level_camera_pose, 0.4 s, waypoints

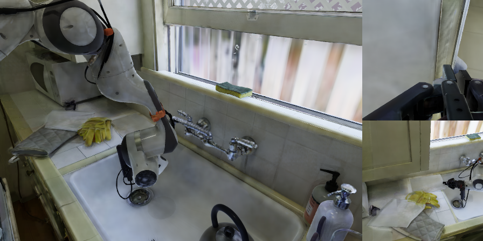R -161 552 843, -17 22 96, -14 -97 19, 9. Camera 554, 0 47 88, 100 -1 0
R460638461483522596486403519009

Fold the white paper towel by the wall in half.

R459638460482522596485403519000
